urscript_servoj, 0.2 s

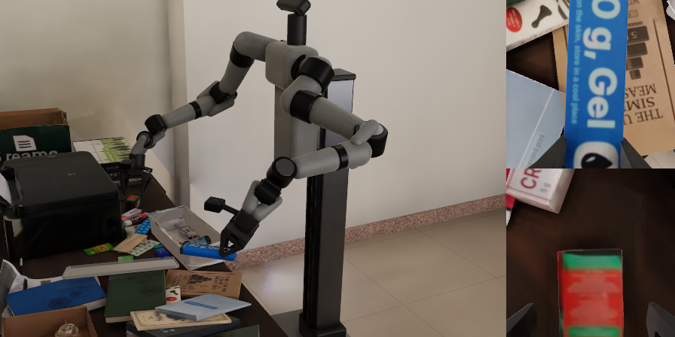R joints -13 40 -24 -94 -8 35 -54, 537 -214 50, 21 38 -90, 87 -49 0, 61. L joints 43 71 48 -118 29 35 -55, 402 435 127, 42 -32 -85, -60 -80 0, 27. Torso joints 697. Base. Camera 781 1713 832, -31 -89 -34, -94 33 0
servoj([-0.2350, 0.7031, -0.4139, -1.6423, -0.1432, 0.6126, -0.9467]) # right
rq_move(83) # right
servoj([0.7574, 1.2336, 0.8354, -2.0603, 0.5063, 0.6028, -0.9603]) # left
rq_move(179) # left
set_torso([0.697])
set_base([0.000, 0.000, 0.0000])

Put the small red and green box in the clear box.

servoj([-0.2351, 0.6824, -0.4140, -1.6131, -0.1573, 0.5979, -0.9443]) # right
rq_move(80) # right
rq_move(197) # left
set_base([0.000, 0.000, 0.0002])
